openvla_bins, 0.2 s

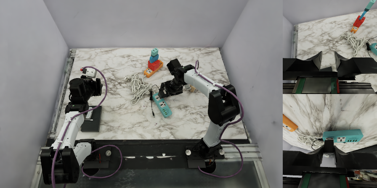R 129 -2 996, -21 39 90, 33 89 -31, 37. L -243 -56 924, 21 -63 75, 97 20 -11, 45. Camera 960, 0 -49 -87

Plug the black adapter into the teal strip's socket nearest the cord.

128 128 128 128 128 128 0 128 128 128 128 128 128 128
